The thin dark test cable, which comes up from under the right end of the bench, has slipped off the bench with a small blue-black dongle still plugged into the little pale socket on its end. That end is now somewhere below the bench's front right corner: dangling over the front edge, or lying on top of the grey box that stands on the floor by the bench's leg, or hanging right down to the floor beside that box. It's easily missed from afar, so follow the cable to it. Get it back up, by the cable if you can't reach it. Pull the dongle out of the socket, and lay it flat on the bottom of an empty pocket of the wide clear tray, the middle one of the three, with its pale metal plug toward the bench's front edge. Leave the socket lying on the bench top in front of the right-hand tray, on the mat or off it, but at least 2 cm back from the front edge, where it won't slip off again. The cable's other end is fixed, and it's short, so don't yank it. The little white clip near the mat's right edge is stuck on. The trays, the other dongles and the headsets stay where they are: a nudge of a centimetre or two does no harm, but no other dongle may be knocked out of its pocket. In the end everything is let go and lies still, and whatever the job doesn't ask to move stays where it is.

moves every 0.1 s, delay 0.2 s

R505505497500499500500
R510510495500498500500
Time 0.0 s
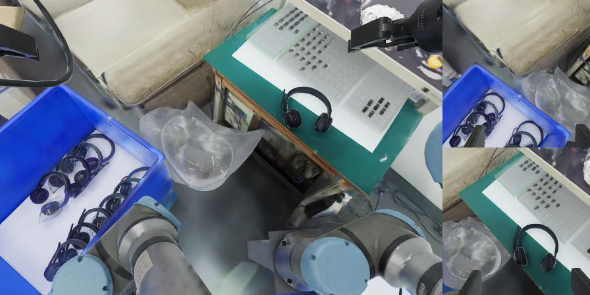C569 R573584330494587549600501509088 L420584319494588548600503506088

R522521488501495500500
R529529484501493500500
R542541476501491501491
R547548474501489501491
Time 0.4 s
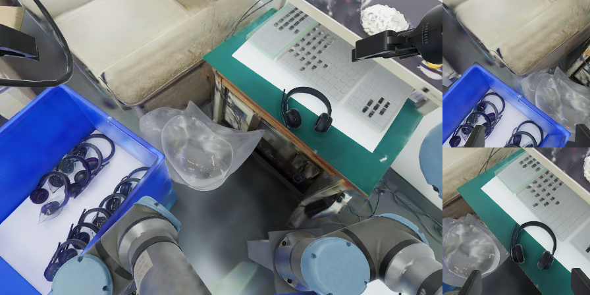C569 R578589327492587549599501513088 L420584319494588548600503506088

R553553470502488501487
R553553470502488500495
R554554470502488500491
R554554470501488500495
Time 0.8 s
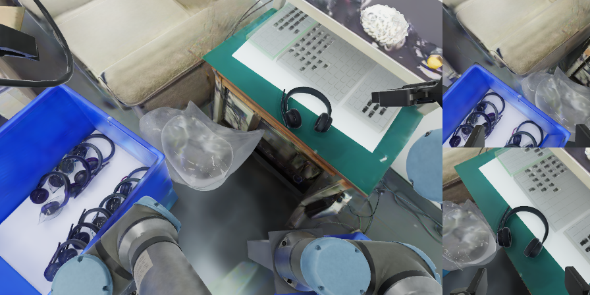C569 R595606317485586549596502527077 L420584319494588548600503506088

R554554470501488501491
R554554470501488501495
R554554470502488501491
R554555470502487500495
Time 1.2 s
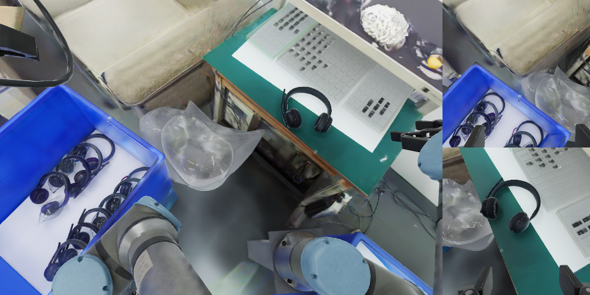C569 R615626306477585547591502541067 L420584319494588548600503506088

R554554470502488500491
R554554470501488500495
R552555473501489501491
R550557475501488501495
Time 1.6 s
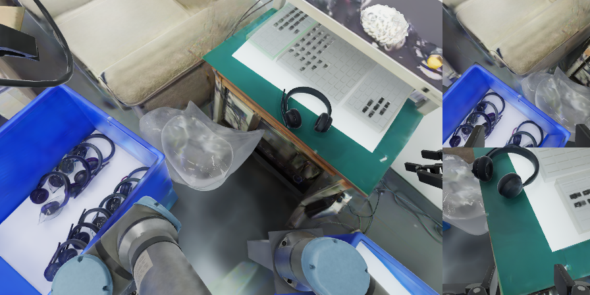C569 R634646295469584544584502555058 L420584319494588548600503506088

R545562480502489501491
R541566482502490500500
R534572487501492500492
R531575490501493500500
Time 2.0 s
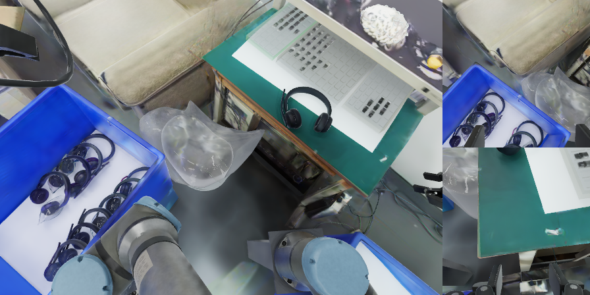C569 R651667286462583541575502566049 L420584319494588548600503506088

R529577493501493500492
R529577493501493500500
R528577494500493500493
R527577494500493500500
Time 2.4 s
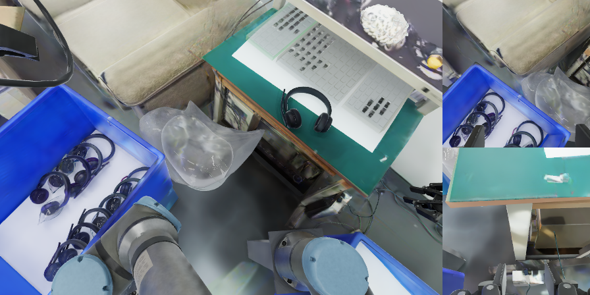C569 R662694283458582538568501573041 L420584319494588548600503506088

R524578494501494500495
R520579494501495500500
R513581496
R509582498
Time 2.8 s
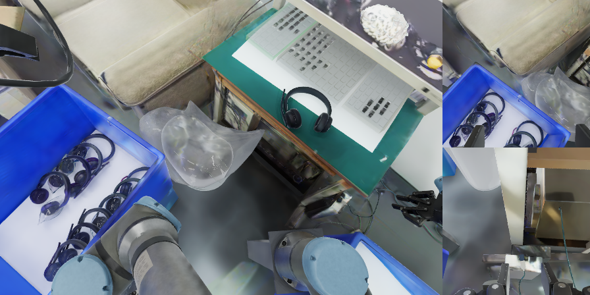C569 R671722281455582535562500579035 L420584319494588548600503506088

R504582499
R502581499
R500576500
R500572500
